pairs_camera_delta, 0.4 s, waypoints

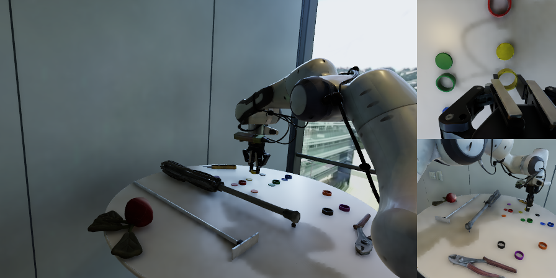R 214 145 1063, -4 99 16, -70 -14 70, 32. Camera 347, 4 -99 -16

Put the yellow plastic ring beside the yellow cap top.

position x=+1 y=+9 z=+10 rotation rx=+0.1 ry=+0.1 rz=-0.1 grip=-32
